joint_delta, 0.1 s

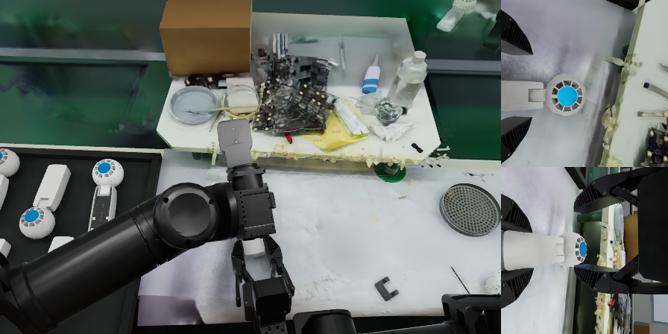R joints -22 -28 76 -108 -38 -3 -83, 419 -57 29, 96 -17 -24, -17 -98 0, 40. L joints -79 20 -90 -97 137 20 78, 477 -52 81, 42 -8 -90, -19 -98 0, 69. Camera 153 51 743, 51 -20 -84, -36 -93 0

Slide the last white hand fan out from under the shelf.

R500500500500500500500460 L519478488513487479498501
